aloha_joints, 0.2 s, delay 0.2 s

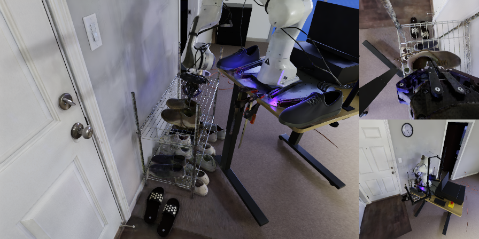R joints -70 61 34 -132 46 197 37, 371 -236 -144, 25 12 -96, 70 -70 9, 5. Camera 827 752 570, -29 -73 -62, -93 37 0
[-1.223, 1.057, 0.588, -2.310, 0.806, 3.431, 0.646, 0.06]

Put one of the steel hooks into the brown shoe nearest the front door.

[-1.240, 1.072, 0.580, -2.304, 0.786, 3.436, 0.629, 0.00]
